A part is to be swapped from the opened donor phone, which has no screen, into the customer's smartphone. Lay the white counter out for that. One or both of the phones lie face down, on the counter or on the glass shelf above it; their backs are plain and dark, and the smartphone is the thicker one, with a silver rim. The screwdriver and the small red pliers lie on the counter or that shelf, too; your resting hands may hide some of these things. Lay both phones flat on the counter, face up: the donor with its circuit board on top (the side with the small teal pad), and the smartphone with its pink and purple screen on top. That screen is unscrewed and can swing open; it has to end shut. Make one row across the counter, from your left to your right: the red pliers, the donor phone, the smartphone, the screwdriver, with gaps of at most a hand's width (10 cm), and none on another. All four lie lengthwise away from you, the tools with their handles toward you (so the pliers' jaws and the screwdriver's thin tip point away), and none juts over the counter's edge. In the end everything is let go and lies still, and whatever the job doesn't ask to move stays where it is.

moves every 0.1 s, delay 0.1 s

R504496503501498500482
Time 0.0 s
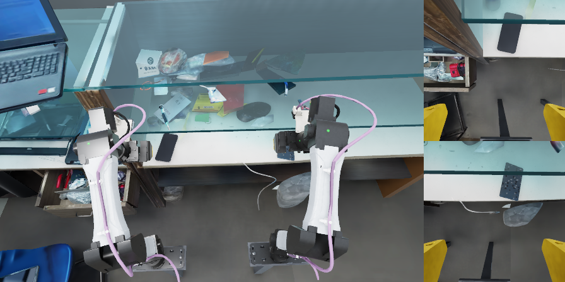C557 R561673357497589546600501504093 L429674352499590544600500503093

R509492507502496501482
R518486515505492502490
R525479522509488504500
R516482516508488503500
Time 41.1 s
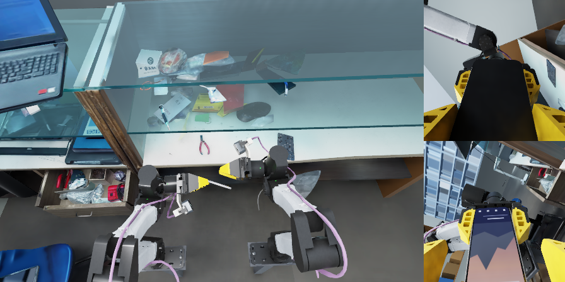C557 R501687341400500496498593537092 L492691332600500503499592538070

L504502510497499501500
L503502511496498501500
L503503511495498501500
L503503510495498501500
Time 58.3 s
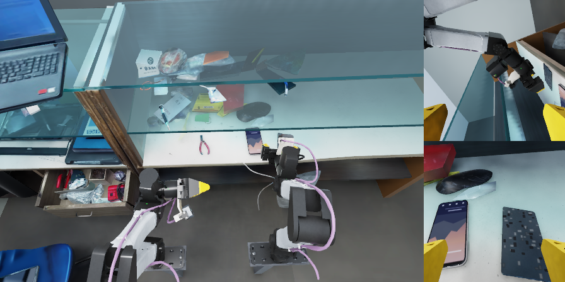C557 R565722386508542590600502490091 L492693329600501503498593536092

R517518496488501501500
R514518497489501501500
R509515497491500501500
R508513497492500501500
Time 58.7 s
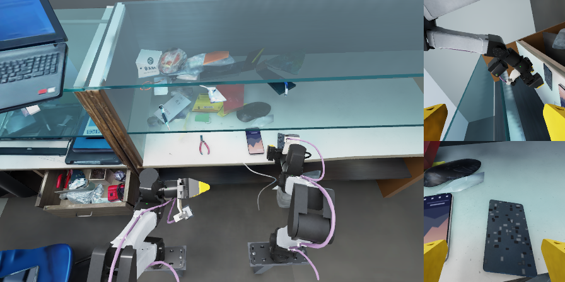C557 R570725385510549587599501488092 L492693329600501503498593536092

R507511498494500500500
R507512498494501500500
R507512498494501500500
R508511499494501500500
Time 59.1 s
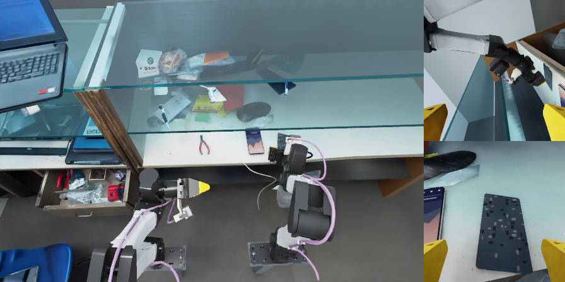C557 R571728385510552585599501487092 L492693329600501503498593536092

R510510499495502500500
R507508499495501500500
R505507498496501500500
R503504499497500500500
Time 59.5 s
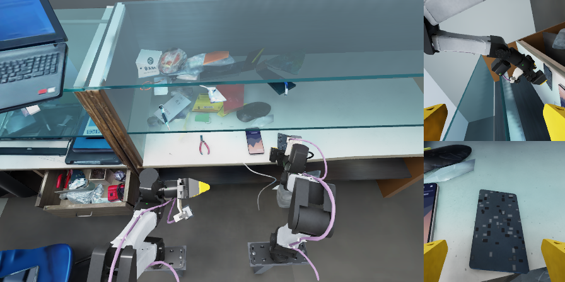C557 R573729385512554584599501486092 L492693329600501503498593536092

R503503499497500500500
R503503499497500500500
R503503499497500501500
R502503499
R500504498
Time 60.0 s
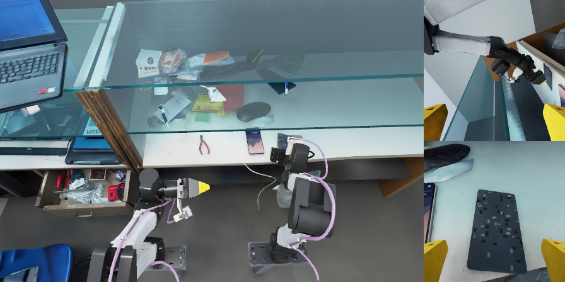C557 R574729385512554583599500486092 L492693329600501503498593536092

R499504499
R499502499
hold
hold
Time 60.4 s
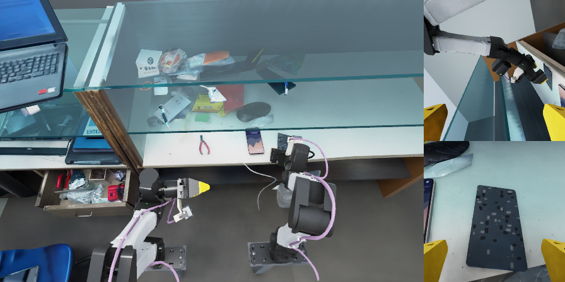C557 R573731384511556582599501486092 L492693329600501503498593536092

hold
R501498501
R501498501
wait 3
R500500502
R500501503
R501502506
R501504508
R502503509
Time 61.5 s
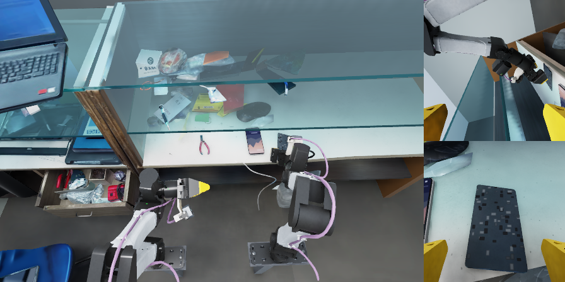C557 R574732385511557581599501486092 L492693329600501503498593536092

R502502509
R502501510
R502500511503500499500
R501499509503500499500
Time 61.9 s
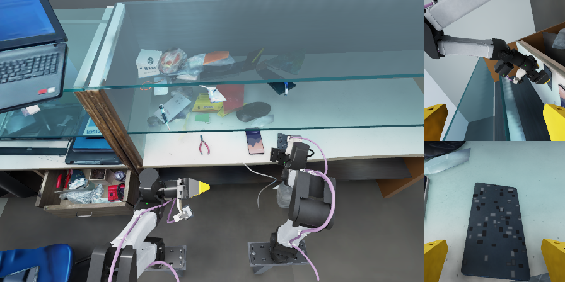C557 R574734387511558581599501486092 L492693329600501503498593536093

R501499509503500499500
R501499510503500499500
R502501511503500499500
R501503510503500499500
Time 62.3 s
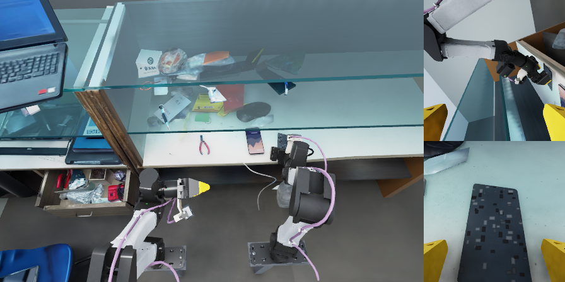C557 R575735389511558581599501486092 L492693329600501503498593536093

R501504508503500499500
R501503508503500499500
R500503507504500499500
R500503507504500498500
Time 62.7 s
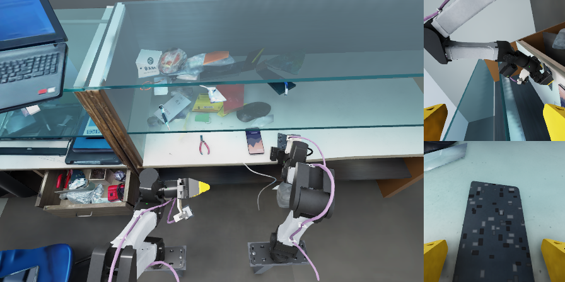C557 R575738390511558580599501486092 L492693329600501503498593536093

R500503506504500499500
R500504504503500499500
R499507501
R498507499
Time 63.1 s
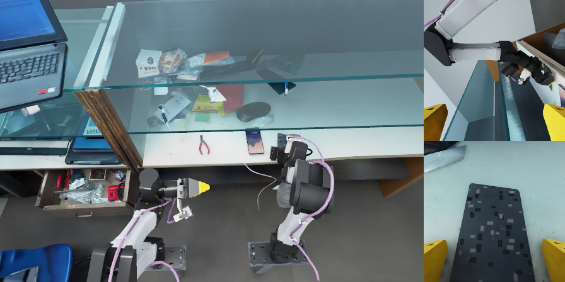C557 R576738391511556582599501486092 L492693329600501503498593536093

R498510496
R497512493
R496514492
R496516489
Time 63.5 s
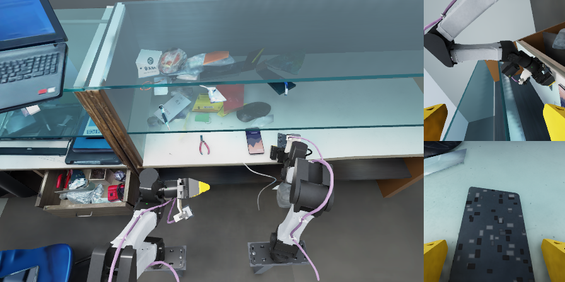C557 R576738393511554583599500486092 L492693329600501503498593536093

R496519487
R495520485497500501500
R495522484496500501500
R495525482495500501500
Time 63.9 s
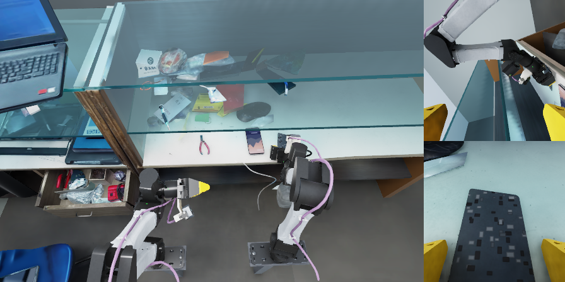C557 R576738393512551585599500486092 L492693329600501503498593536093

R495527481494500502500
R494529479493500502500
R500500500500500500500
hold
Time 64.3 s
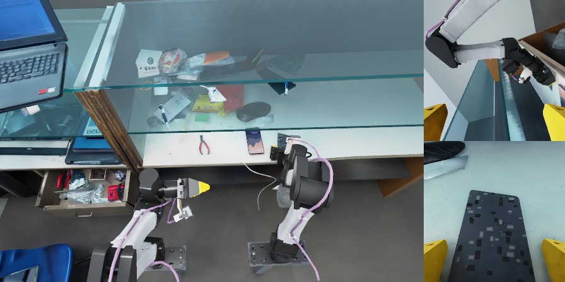C557 R576738393512549586599500487092 L492693329600501503498593536093

hold
R500501498
R499502498
R500502498
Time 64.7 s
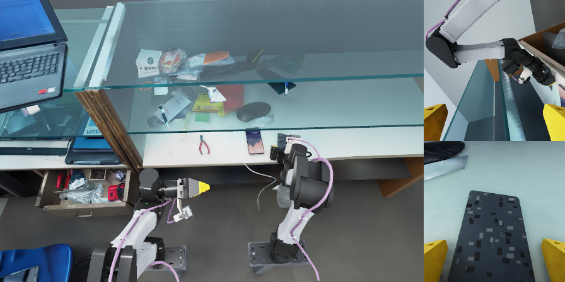C557 R576738393512549586599500487092 L492693329600501503498593536093

R500502498
R500502498
R500502498
R500502498
R500502498
R500502498
R500502498
R499502498
R500502498
R500502498
R500501499
R500502498
R500502498
R500502499
R499502499
R499501499
R500502498
R500502499
R500502499
R500501499
R499501499
R500501499
hold
R499501499
R499501499
R499501499500500500495
R499501499500500500495
R499501499500500500491
R500501499500500500491
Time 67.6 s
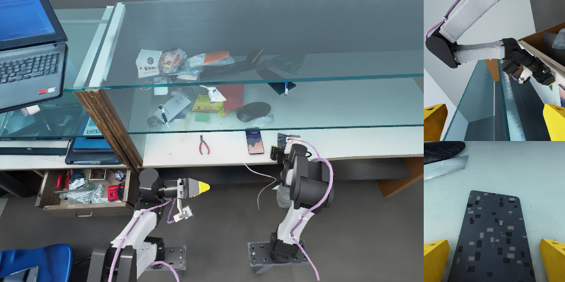C557 R576738393511549586599500487085 L492693329600501503498593536093

R500501499500500500491
R500501499500500500491
R500501499500500500491
R500501500500500500491
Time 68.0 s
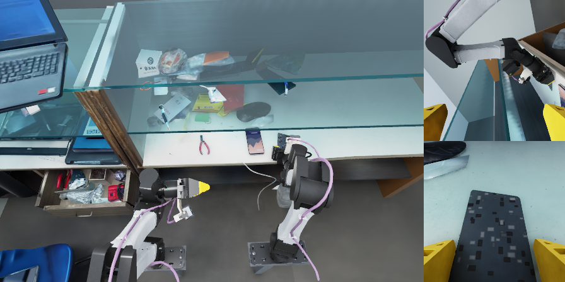C557 R576738393511549586599500487072 L492693329600501503498593536093

R500501500500500500491
R500501500500500500491
R501501500500500500495
R500501500500500500495
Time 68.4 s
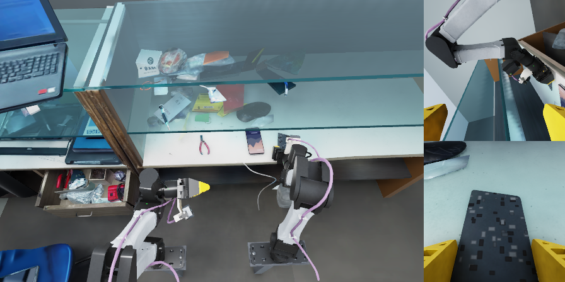C557 R576738393511549586599500487071 L492693329600501503498593536093

R500497499501500500495
R500492499502500500506
R500482497504500500500
R500472497506500499500
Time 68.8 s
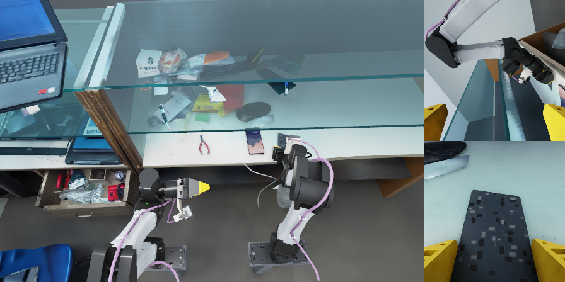C557 R575738392511549586599500487071 L492693329600501503498593536093

R500468499507500499500
R502464504509500498500
R504465509511500498500
R505465512512500498500
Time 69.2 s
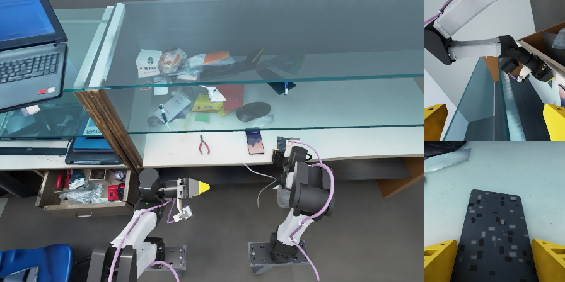C557 R574738388510553584599501487071 L492693329600501503498593536093

R505466513512500498500
R505466514512500497500
R505466514512500497500
R505466514513500497500
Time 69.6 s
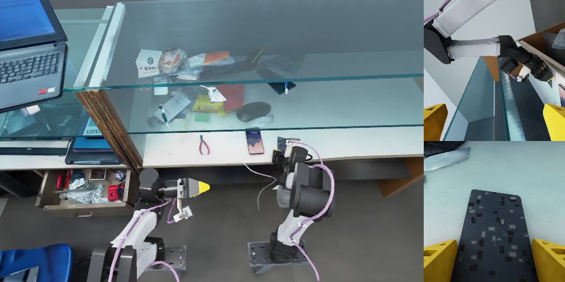C557 R574738388511553584599501487071 L492693329600501503498593536093

R505467514512500497500
R504471514511500498500
R503476513510500498500
R502481512508500498500
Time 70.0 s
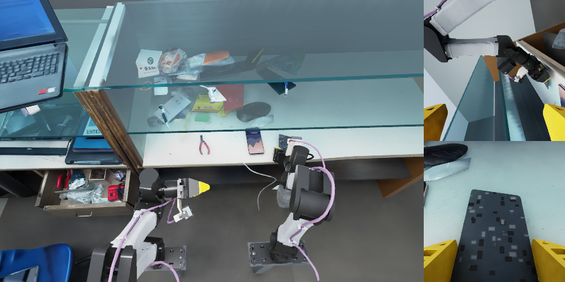C557 R575733389512549587599500487071 L492693329600501503498593536093

R502484510507500499500
R501488508505500499500
R500492505503500500500
R500497503
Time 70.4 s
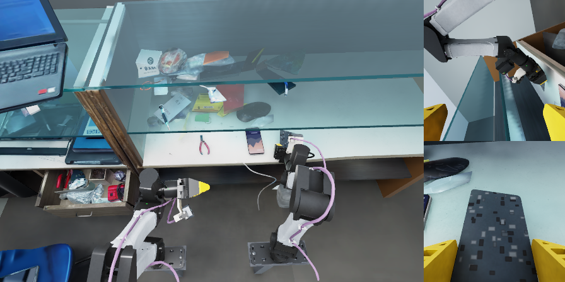C557 R576729391512543589599499487071 L492693329600501503498593536093

hold
hold
R499502499
R499502499
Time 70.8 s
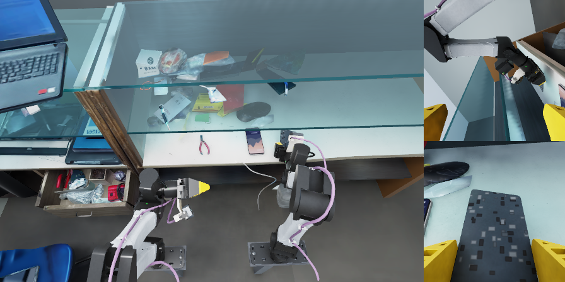C557 R576729391513543590599499486071 L492693329600501503498593536093

R499502499
R499502499
R499502499
R499502499
R499502499
R499502499
R499502499
R493498496499497503500 L499500500498500499500
R487493492499495505500 L499499499495500499500
R477487485500492510500 L499499498489500500500
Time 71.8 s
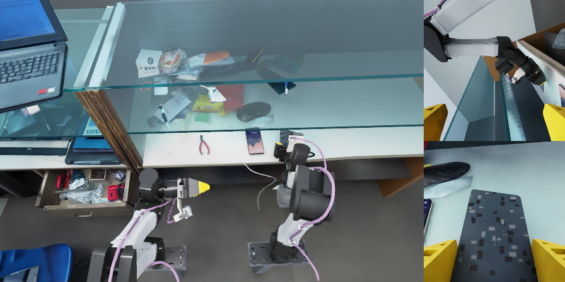C557 R575728391511543590599501487071 L492693329600500503498593536093

R469485478499489514500 L498498498484501500500
R469494475497489514500 L498498498484501500500
R465505470493488517500 L498498497481501500500
R462512467490487519500 L499497496479501500500
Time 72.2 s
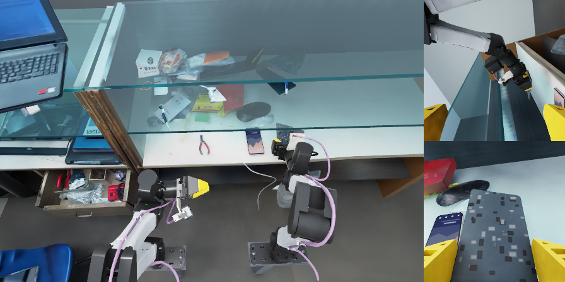C557 R568715388497536593599511498071 L491692328600500504499597524093

R465516467489488518500 L499497495481501500500
R462513467490487519500 L499499496481501500500
R460513466490486520500 L499500497481501500500
R464516469489487518500 L499501497484501501500
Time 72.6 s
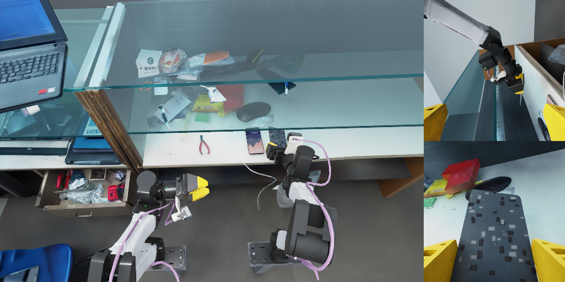C557 R559712380481536591596526509071 L491691327600500504500600510093

R463515467489486519500 L499501497487501501500
R460514466488485520500 L499501498490502501500
R465517469488487518500 L499501500492502500500
R463515468488486519500 L499500500494502500500
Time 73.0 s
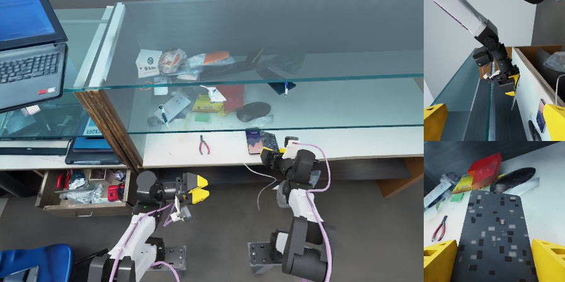C557 R550709373465535587589541520071 L491691327600500504500600502093

R460516466487485521500 L500499500496502500500
R466518470487487518500
R463515469486486519500
R462513469485484521500
